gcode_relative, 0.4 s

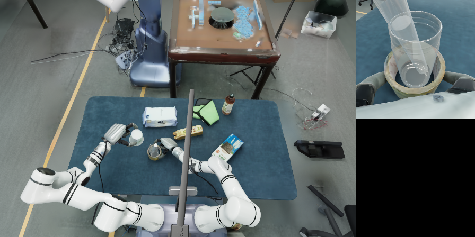R 415 147 36, -31 75 -59, 92 38 0, 84, tips -6 79 140, -10 150 145, -19 82 91, -37 86 78, -52 84 64. L 367 232 349, 12 -74 -66, 98 -1 19, 59, tips -34 84 131, -33 133 157, -7 83 92, 3 93 75, 22 93 73. Camera -99 -2 1331, 51 1 -86, 2 -100 0

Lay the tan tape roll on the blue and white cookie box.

T1 G91 G1 X0.9 Y0.4 Z0.9 A0.0 B0.0 C0.0 S61.5
T2 G91 G1 X0.0 Y0.0 Z0.0 A0.0 B0.0 C0.0 S56.9
